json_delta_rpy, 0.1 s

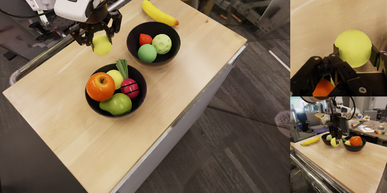R 524 -113 91, -3 0 -100, 37 93 -1, 49. Camera 891 -336 557, -30 34 -89, 75 66 0

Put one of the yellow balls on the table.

{"arm": {"position": {"x": -1.3, "y": -0.6, "z": -9.8}, "rotation": {"roll": -0.1, "pitch": 0.1, "yaw": -0.1}, "grip": 0.10}}
